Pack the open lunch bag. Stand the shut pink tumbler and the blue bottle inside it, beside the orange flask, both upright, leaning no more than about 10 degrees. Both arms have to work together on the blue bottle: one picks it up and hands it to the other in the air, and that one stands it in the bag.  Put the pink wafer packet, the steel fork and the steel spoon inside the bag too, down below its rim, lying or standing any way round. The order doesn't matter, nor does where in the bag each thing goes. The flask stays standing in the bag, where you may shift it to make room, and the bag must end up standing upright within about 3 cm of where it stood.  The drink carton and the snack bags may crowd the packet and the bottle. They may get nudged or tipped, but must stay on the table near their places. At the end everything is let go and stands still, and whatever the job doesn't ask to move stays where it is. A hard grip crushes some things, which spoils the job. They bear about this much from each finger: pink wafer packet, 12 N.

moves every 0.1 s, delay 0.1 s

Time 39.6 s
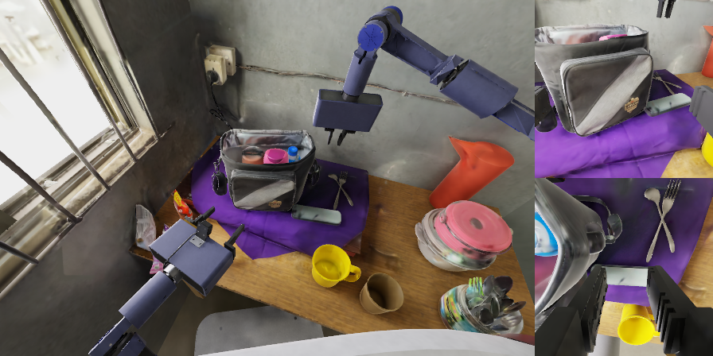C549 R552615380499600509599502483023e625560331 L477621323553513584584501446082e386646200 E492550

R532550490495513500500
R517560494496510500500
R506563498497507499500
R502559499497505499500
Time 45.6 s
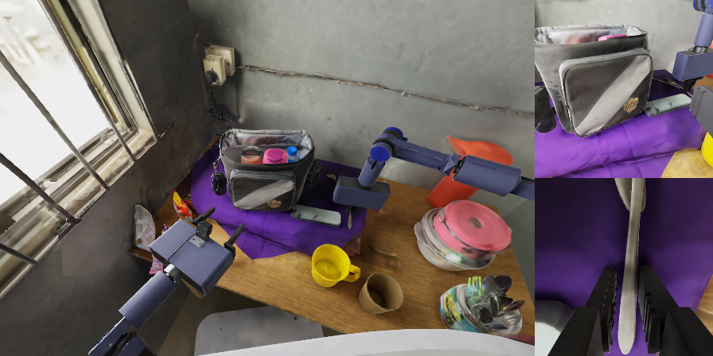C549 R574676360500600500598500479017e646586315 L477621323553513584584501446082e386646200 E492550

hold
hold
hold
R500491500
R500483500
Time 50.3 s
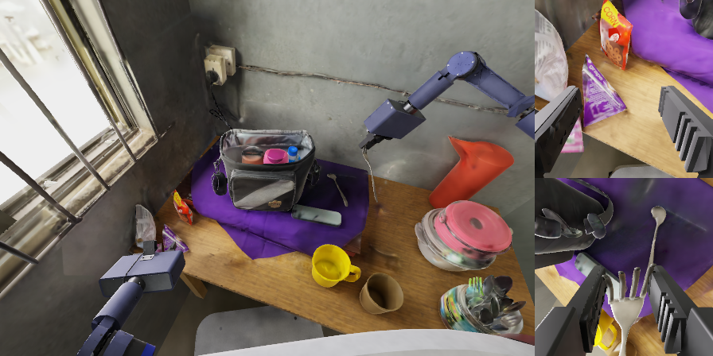C549 R576623387456590507587540530024e657571312 L430652319496558581599494509045e407642183 E492550

R466441500518489509490 L468553483492488502500
R464443500517490508490 L470550484493489502500
R462444500517490508490 L477537488495491501500
R460444500517490508490 L484526492496494501500
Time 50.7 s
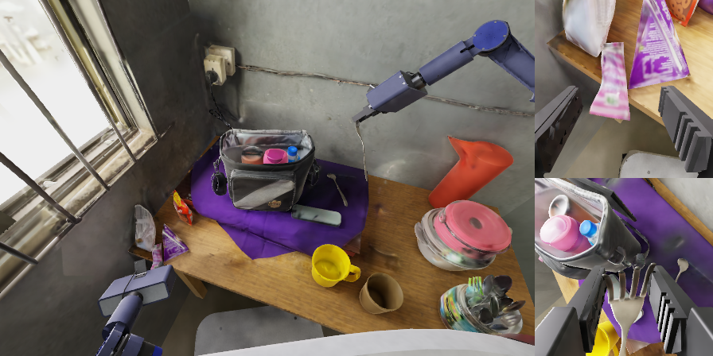C549 R562595388441578522573539557024e659567312 L414676312479567571596499529044e409639177 E492550

R453451499516491507490 L493512497498498501500
R446458499516492507490 L498503499
R439471499514493505490
R435481498512495504490
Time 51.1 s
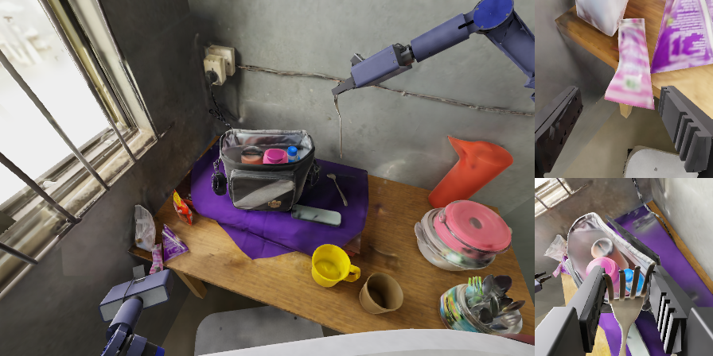C549 R541576389430565531561530573024e652566317 L412681311476569568594501533044e410639176 E492550

R432490497510496503490
R432496497509496503490
R431498498509497502490e453511519
R431499498509497502490
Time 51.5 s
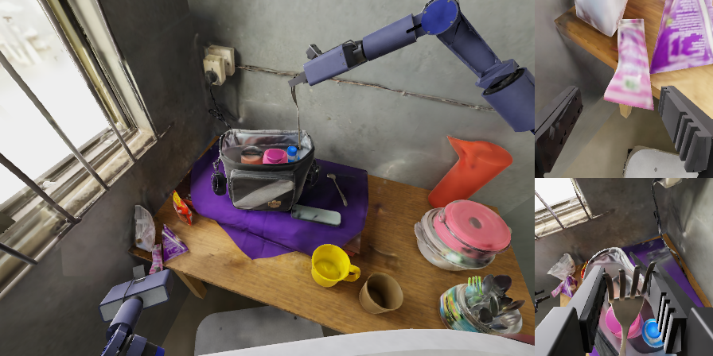C549 R513571389426556537555520581024e636567326 L412681311475569568594501533044e410639176 E492550

R430498497509497503490
R431498497509497503490
R435503496508497502490
R439508496507497502490
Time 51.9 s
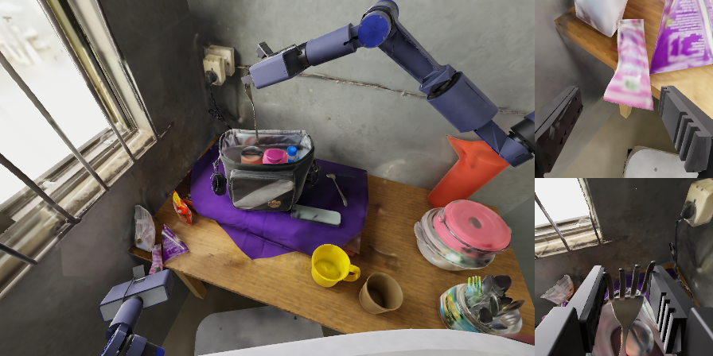C549 R484569390423548541552510585024e616571332 L412681311475569568594501533044e410639176 E492550

R465527498504498501490
R488545498
R499553499
R500552500
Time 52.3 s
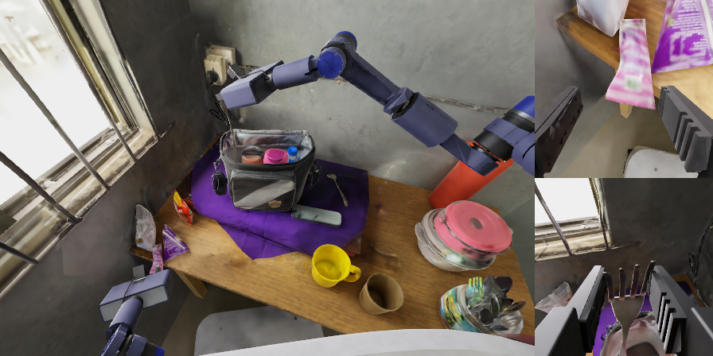C549 R471582389421545541549507587024e606578332 L412681311475569568594501533044e410639176 E492550

R501552500
R501552500
R501551500
R500549500
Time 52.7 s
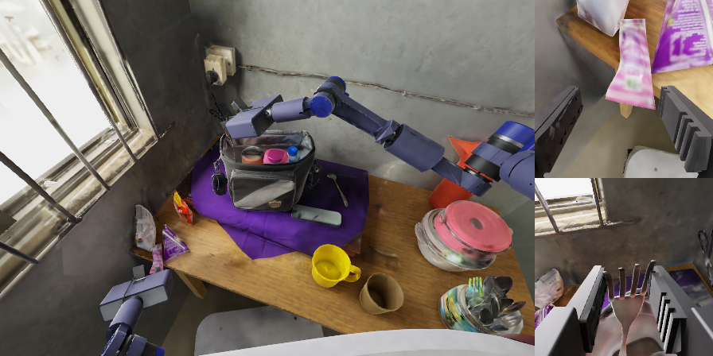C549 R470603389421545541549507587024e608589328 L412681311475569568594501533044e410639176 E492550

R500539499
R500531499
R500523500
R501519500
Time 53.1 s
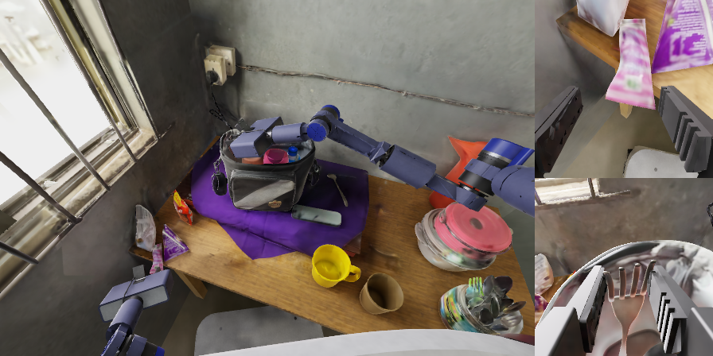C549 R471619390421545542549507587024e609596325 L412681311475569568594501533044e410639176 E492550

R500510500500500500514
R500503499500500500512
R500500499500500500506
hold
